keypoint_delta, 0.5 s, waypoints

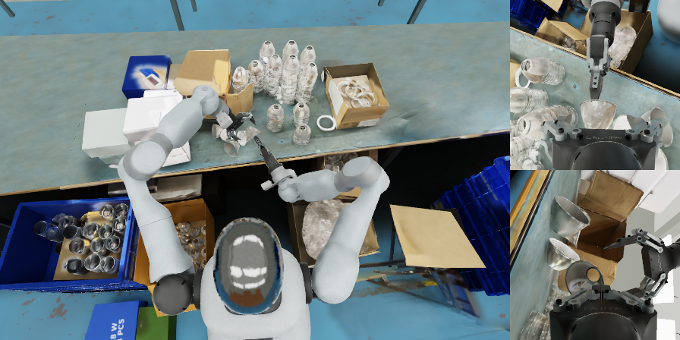R -24 1054 681, -50 -13 86, -18 -95 -25, 2. L -51 1040 690, 49 87 11, -74 47 -49, 95. Camera 1166, -2 90 44, 100 2 0

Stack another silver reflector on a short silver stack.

R500500500499495499501504501 L530544507492500503494510491
